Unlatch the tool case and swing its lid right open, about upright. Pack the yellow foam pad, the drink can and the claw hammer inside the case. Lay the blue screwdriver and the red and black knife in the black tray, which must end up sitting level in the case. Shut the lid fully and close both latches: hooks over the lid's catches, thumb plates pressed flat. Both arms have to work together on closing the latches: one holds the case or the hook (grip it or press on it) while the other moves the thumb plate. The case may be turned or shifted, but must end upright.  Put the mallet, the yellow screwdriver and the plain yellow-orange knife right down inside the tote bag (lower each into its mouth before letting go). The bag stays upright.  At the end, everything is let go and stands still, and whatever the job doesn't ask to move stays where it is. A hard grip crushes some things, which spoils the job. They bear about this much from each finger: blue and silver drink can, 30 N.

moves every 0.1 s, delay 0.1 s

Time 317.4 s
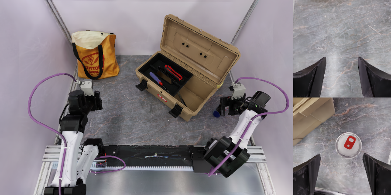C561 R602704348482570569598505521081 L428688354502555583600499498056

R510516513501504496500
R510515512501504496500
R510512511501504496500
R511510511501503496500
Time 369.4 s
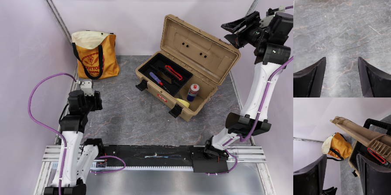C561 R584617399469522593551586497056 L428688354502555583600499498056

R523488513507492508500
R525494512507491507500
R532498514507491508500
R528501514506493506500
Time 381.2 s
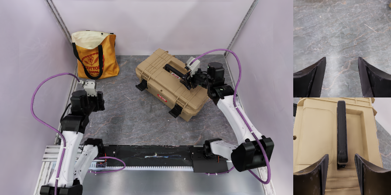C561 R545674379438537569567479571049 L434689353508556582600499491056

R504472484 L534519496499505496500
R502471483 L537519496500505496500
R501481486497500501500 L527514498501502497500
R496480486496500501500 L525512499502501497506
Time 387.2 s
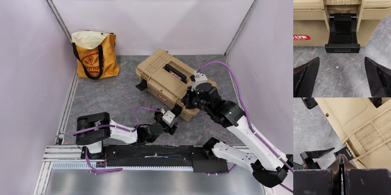C561 R539674346463556574593526527000 L531711336567521571572501431081

R502509505
R501507504
R501505503
R501505503
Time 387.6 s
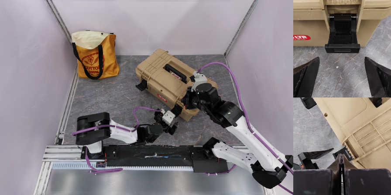C561 R540675347463556574593526527000 L531711336567521571572501431081

R501506503
R501506503
R501506503
R501504502
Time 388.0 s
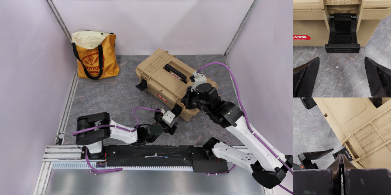C561 R540675347463556574593526527000 L531711336567521571572501431081

R501502501
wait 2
L507502505
L513504511500501500500
L518505516
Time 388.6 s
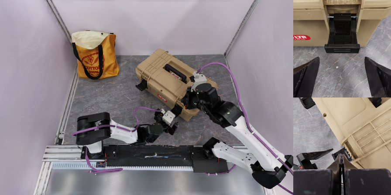C561 R540676347463556574593525527000 L533712336568521571572501431081

L517504518
L513500516
L512498513
L510498511
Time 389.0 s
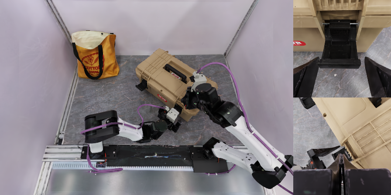C561 R540676347463556574593525527000 L537714341567522571572501431081

L509499511
L506500509
L505499508
L506498508
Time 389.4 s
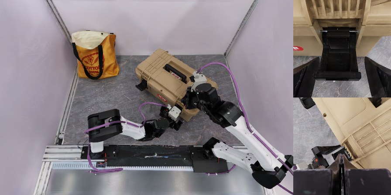C561 R540676347463556574593525527000 L539714343568522570572501430081

L507498510
L506499510
L503500507
L501499505
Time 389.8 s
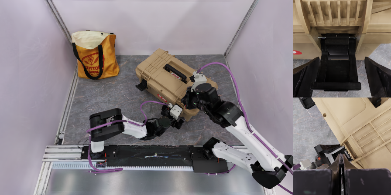C561 R540676347463556574593525527000 L541714345568521570572500430081

L500498503
L500498503
L500498503
L500498503
L500498503
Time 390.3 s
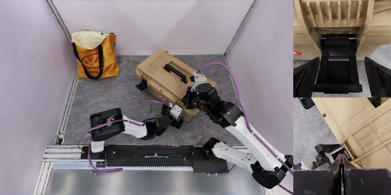C561 R540676347463556574593525527000 L541714345568521570572501430081

hold
hold
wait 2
L500500499500500500494
L500500499500500500494
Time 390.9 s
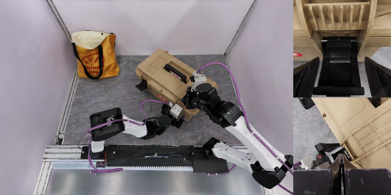C561 R540676347463556574593525527000 L541714346568521570571501430081

L500500499500500500488
L500500499500500500488
L500500499500500500488
L500500500500500500488
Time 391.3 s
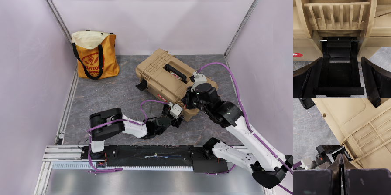C561 R540676347463556574593525527000 L541714346568521570571501430065

L500500499500500500488
L500500499500500500488
L500500499500500500488
L501500499500501500489
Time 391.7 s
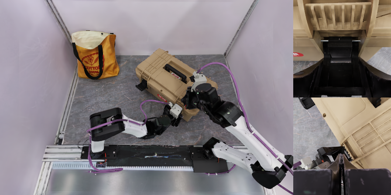C561 R540676347463556574593525527000 L541714346567521571572501431051

L501500498500501499492
L501500498500501499494
L501500498500501499494
L495498495500501499504
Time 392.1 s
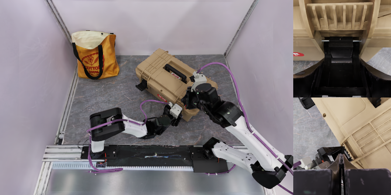C561 R540676347463556574593525527000 L541714346567521571572501431051

L489496491
L485492487
L481488483
L481482482
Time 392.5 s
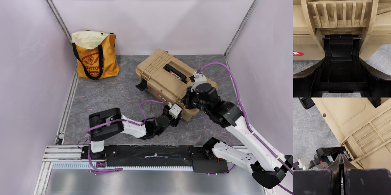C561 R540676347463556574593525527000 L540713345569521569571501429051

L481478484
L484474486
L486471489
L489468492
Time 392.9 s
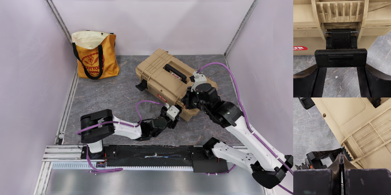C561 R540676347463556574593525527000 L536710341569523568570501429051

L492465495502498498500
L495462499502498498500
L499460502502498498500
L500465503503497498500
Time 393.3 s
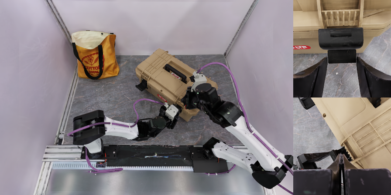C561 R540676347463556574593525527000 L535705339569525568570501428051

L500467503504497497500
L500468504505498495500
L500468504505498494500
L501468504505498494500
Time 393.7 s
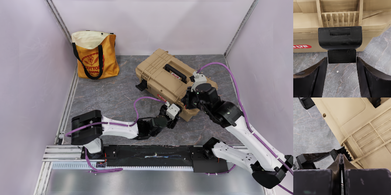C561 R540676347463556574593525527000 L534704339568528567570502428051

L501469504505498494500
L501469504505497494500
L501473504505497494500
L501479505504497494500
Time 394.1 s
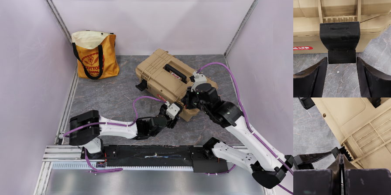C561 R540676347463556574593525527000 L534701339569526568569503428051

L501488505502497495500
L501497504500498497500
L500503502
L500505501
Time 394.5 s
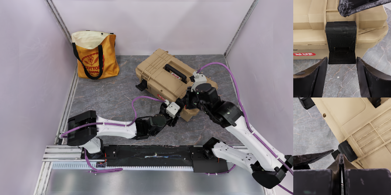C561 R540676347463556574593525527000 L535695339569520569571502429050

L500505500
L500505500
L500505501
L500505500
L500505500
L500505500
L500505500
R497509498 L500505500
R495516496 L500505500
R494518496 L500504500
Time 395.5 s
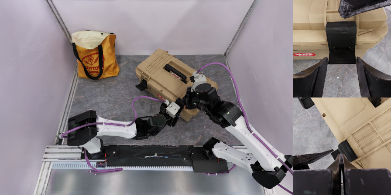C561 R540679347465558573594524526000 L535695340569520570571502429050

R494512498 L500504500
R496503502503501504500 L500504500
R497502504503502504500 L500504500
R497503504503501504500 L500504500
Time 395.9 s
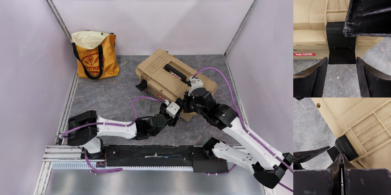C561 R540684346465559572594523527000 L535695340569520570571501430050

R497504504502501503500 L500504500
R497504503502501503500 L500504500
R497501503502501503500 L500504500
R498504503502501503500 L500504500
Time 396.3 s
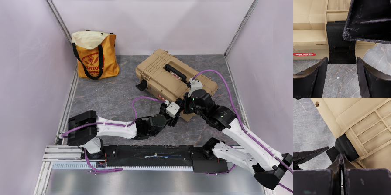C561 R539686346464558573593524527000 L535695340569520570571501430050

R499506503 L500504500
R499506502 L500504499
R499504502 L500504499
R500501502 L500504499
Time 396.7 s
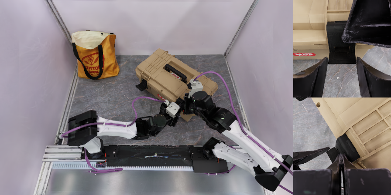C561 R539687346462556574593526528000 L535695340569520570571501430050

R500501502 L500504499
R500501502 L500504499
R500501502 L500504499
R500501502 L500504499
R500501502 L500504499
L499503500
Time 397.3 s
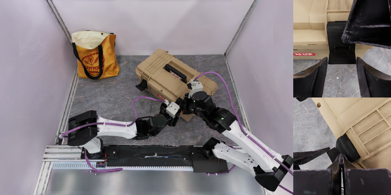C561 R539687346462555574592526528000 L535695340569520570571501430050

L499503500
L499503500
L499503500
L499503500
L499503500
R502501502 L500504500
R504501504 L501505499
R505501504 L500507499500499501500
R505502504 L499509498
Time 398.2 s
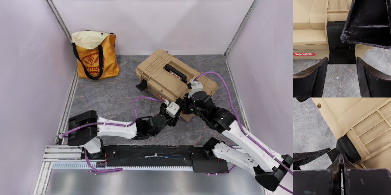C561 R538687346462555574592527527000 L535695340569519570572500430050

R506503504 L498512498501499501500
R506504504 L497516496501500501500
R506504504 L496519496502500501500
R506504504 L495522495
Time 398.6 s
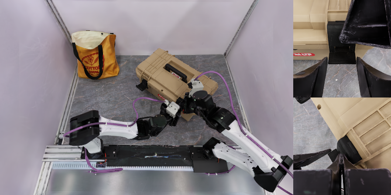C561 R539687347462555574592528527000 L536695340568517571572499431050

R507504504500500497500 L495524495502501503500
R507504504500500497500 L494526495502501504500
R507504503500500497500 L494527494501501505500
R506505503500500497500 L494529494501501506500
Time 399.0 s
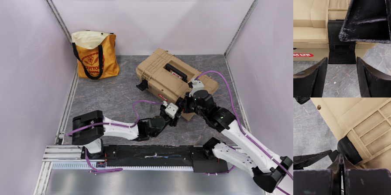C561 R539688348461555574592529527000 L536697340569512572572496431050

R506504503500500497500 L494530495501501506500
R506504502500500497500 L494531495501501507500
R506504502500500497500 L493529495501501508500
R505503501 L493526494500501509500
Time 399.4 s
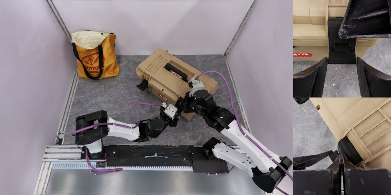C561 R540689348462555574592528527000 L537699341569510572572496431051

R505502501 L493522495500501508500
R504501501 L493519495500501508500
R504501501 L493519495500501508500
R504501501 L492519495500501508500
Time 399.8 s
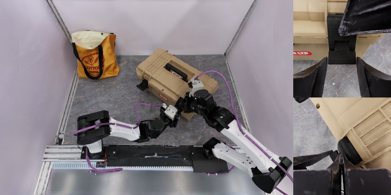C561 R540689348461555574592527528000 L537700341569510572572496431051

R504501501 L493519495500501508500
R504501501 L493518495500501508500
R504501501 L493517495500501508500
R504500501 L493517496500500508500
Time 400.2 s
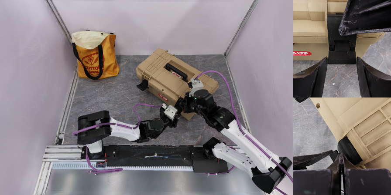C561 R540689348461555574592527528000 L537700340569510572572496431051

R504500501 L493517496500500508500
R504501501 L492517497500500509500
R504500501 L492517497500500509500
R503500501 L493517497500501509500
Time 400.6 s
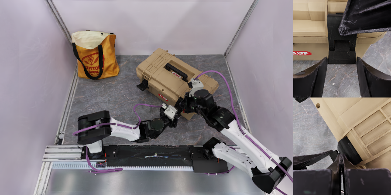C561 R540689348461555573592527528000 L537700340569509572572495431050

R503500501 L493517496500501509500
R504500501 L493517496500500509500
R504501501 L493517496500500509500
R503500501 L492517497500500509500
R505501501 L497503500498500510500
R506501501 L500493502496499512500
R507500501 L503484504495498513500
R506500501 L503480502496498509500
R506501501 L501479501499499504500
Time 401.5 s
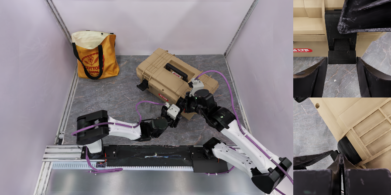C561 R541689349461555574592527528000 L538702341566521572573500432050

R505502502 L499480501
R505503502 L498481500
R505504503 L498483499503500499500
R506504503 L497487499504500499500
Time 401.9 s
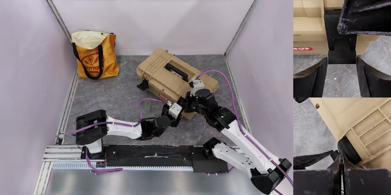C561 R541689349460555573592528528000 L538702341566522572574500432050

R507505504 L497490498504500498500
R507506505501502498500 L497493497504501498500
R508506506501502497500 L497497497505501497500
R508507506501502497500 L497500499505500498500
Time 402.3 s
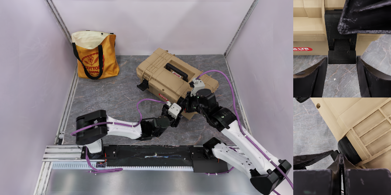C561 R541689349459555573591529529000 L538702341567520572573499432050

R509507506501503496500 L497503499505500499500
R509507506501503496500 L497504499504500500500
R509507506501504496500 L497506500504499501500
R509507506501504496500 L498508500503499501500
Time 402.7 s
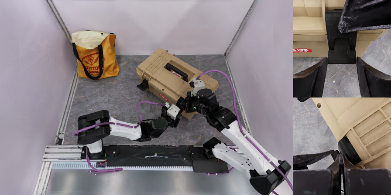C561 R541689349457555572590530531000 L538702341568515572573498432050

R509507506501504496500 L498510500503499502500
R509506506501505496500 L498508500502499502500
R508506506501505496500 L498505500
R508505506501505496500 L497503499
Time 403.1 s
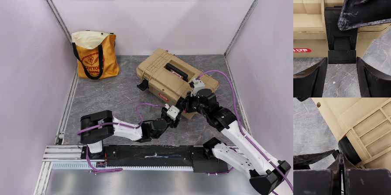C561 R541689349457555572590529531000 L538704341568514572573499432050

R509505506501505496500 L497503499
R509505506501505496500 L498503498
R508505506501505496500 L497503499
R508505506501505496500 L497503499
R509505506501505496500 L497503499
R509505506501505496500 L497503499
R509505506501505496500 L497503499
R508505506501505496500 L497502499
R508505506501505496500 L497503500
R509505506501505496500 L497503499
R504492500501505496500 L497502499
R500479494501505496500 L497502499
R505470500501505496500 L497502500
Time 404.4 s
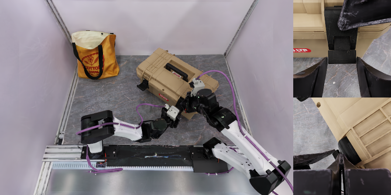C561 R541689349459555572591528531000 L538704341568514572573499432050

R508463506501504499500 L497503499
R510466513500501503500 L497502499
R511474516500499504500 L497503500
R500484510499493505500 L497503500
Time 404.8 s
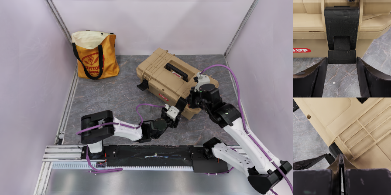C561 R549682353471557577596521520000 L538704341568514572573499432050

R492488506500489505500 L498502500
R488494503501489505500 L497503500
R483498499500488506500 L498502500
R477502495499488507500 L498502500
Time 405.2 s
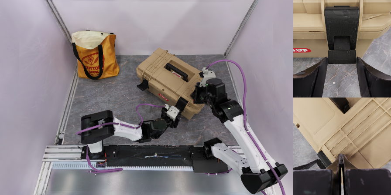C561 R555681357475557578597519517000 L538704341568514572573499432050

R476507495499488508500 L498502500
R476511494498488508500 L502509503502499502500
R477515492497488508500 L506515506503498501500
R477516489495488507500 L507516508503499500500
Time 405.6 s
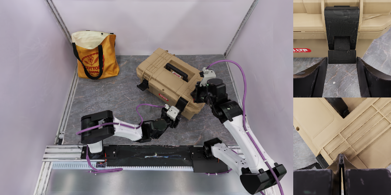C561 R555681359474553580596519519000 L538705341567513573573499432050

R477515487494489507500 L508514509503499499500
R477516485492489506500 L508510509503501499500
R477516484491489506500 L509510508503502499500
R478516483491489505500 L511510510503502498500
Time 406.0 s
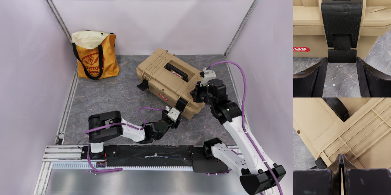C561 R554681360473550582596520519000 L539709342565511575575500434050

R478516483490489505500 L513510511503503498500
R480516484491489505500 L512507510502503499500
R480516484490490505500 L513506511502503499500
R480515484491490505500 L513504511501503500500
